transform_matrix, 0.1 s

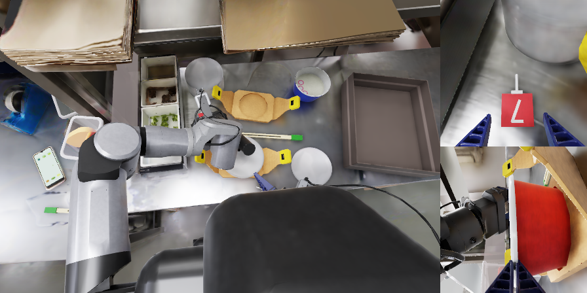R 246 -102 115, 88 48 -4, -4 -2 -100, 5. L 494 51 86, 69 20 -69, 28 -96 0, 53. Camera 136 33 819, 30 -3 -95, -11 -99 0
right matrix: 0.481 -0.040 0.876 0.246 -0.877 -0.021 0.481 -0.102 -0.001 -0.999 -0.045 0.115; gripper: 0.005
left matrix: 0.664 0.281 0.693 0.494 0.195 -0.960 0.202 0.051 0.722 0.001 -0.692 0.086; gripper: 0.053

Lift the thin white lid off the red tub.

right matrix: 0.479 -0.045 0.877 0.244 -0.878 -0.023 0.479 -0.106 -0.002 -0.999 -0.051 0.131; gripper: 0.000
left matrix: 0.721 0.239 0.651 0.475 0.185 -0.971 0.151 0.041 0.668 0.011 -0.744 0.097; gripper: 0.054
